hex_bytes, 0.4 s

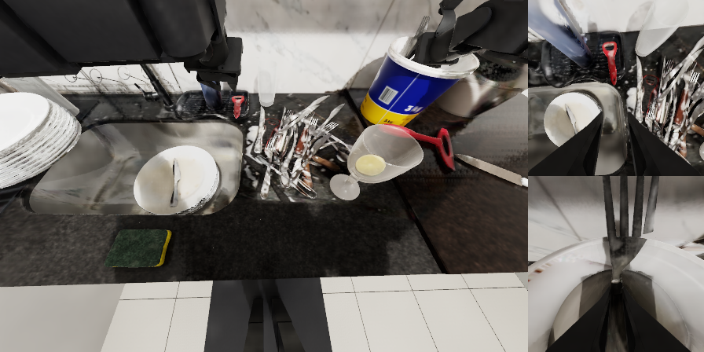R 425 215 504, -1 72 69, 100 -1 3, 16. L -88 202 364, 3 90 43, 100 0 -8, 36. Base. Camera 357, 1 87 50, 100 -1 0

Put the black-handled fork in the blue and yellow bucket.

79E7FF862801809801E51800800800800800800A43800800800
